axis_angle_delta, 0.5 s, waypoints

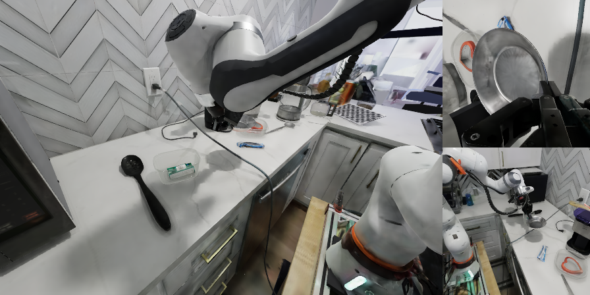R 483 -24 170, 3 -63 -77, -1 77 -63, 4. Camera 209 431 408, 47 -70 -53, -81 -59 6

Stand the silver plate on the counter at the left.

position: -4.0 12.8 -6.9; rotation: -0.72 0.57 0.39 1.5; gripper: 0.0
